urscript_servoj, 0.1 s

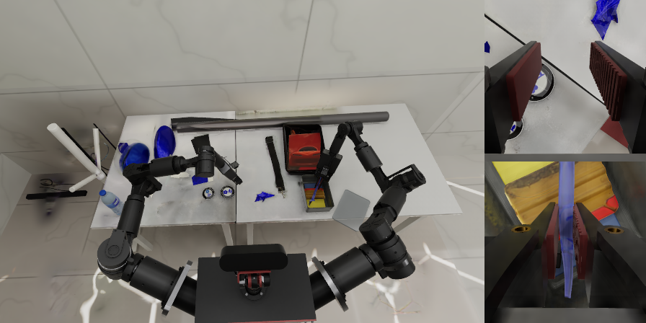R joints -56 41 81 -73 80 113 -125, 469 -386 70, -29 18 -94, 50 86 1, 10. L joints 4 69 -34 -94 -74 90 -37, 452 46 211, 20 -28 -94, -81 -58 0, 39. Camera -163 12 1289, 55 0 -83, -3 -100 -3
servoj([-0.9813, 0.7160, 1.4221, -1.2730, 1.3959, 1.9683, -2.1869]) # right
rq_move(225) # right
servoj([0.0692, 1.1962, -0.5860, -1.6346, -1.2974, 1.5675, -0.6534]) # left
rq_move(139) # left

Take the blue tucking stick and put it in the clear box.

servoj([-0.9862, 0.7332, 1.4097, -1.2511, 1.3787, 1.9511, -2.1978]) # right
rq_move(242) # right
servoj([0.0756, 1.1969, -0.5831, -1.6376, -1.2897, 1.5602, -0.6576]) # left
rq_move(136) # left
